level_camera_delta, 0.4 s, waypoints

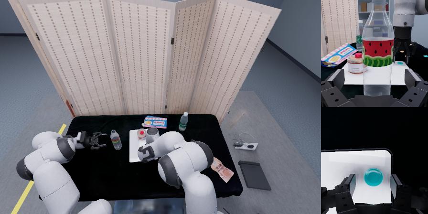R -23 1129 554, 0 100 1, 8 1 -100, 50. L -382 1034 623, 99 3 15, 15 0 -99, 85. Camera 1156, 3 72 69, 100 -4 0

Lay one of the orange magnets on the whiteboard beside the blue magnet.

R510482497500500500501 L500500500500500500501
